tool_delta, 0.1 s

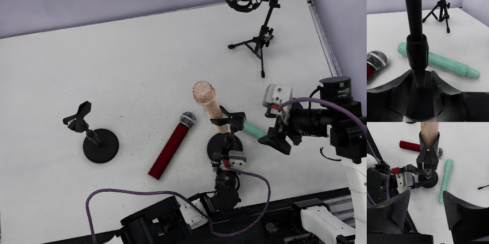R 186 824 253, -77 60 23, 30 1 95, 63. L 127 1060 276, 12 -1 99, 99 -1 -12, 32. Camera 1137, 0 95 31, 100 0 0

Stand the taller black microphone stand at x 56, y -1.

R500500500500500500501 L499498503500499501468
